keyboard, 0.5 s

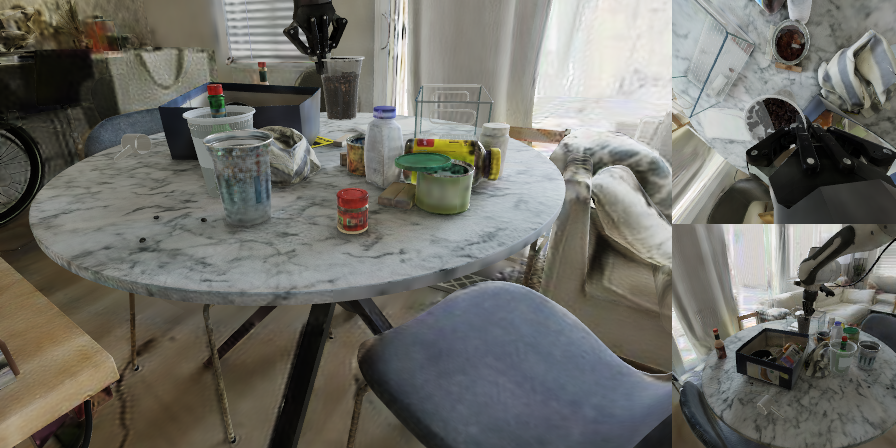R -31 65 846, 10 99 13, -88 15 -45, 3. Camera 253, -1 44 90, 100 3 0

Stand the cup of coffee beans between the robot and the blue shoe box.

> a70 r50 s22 x3
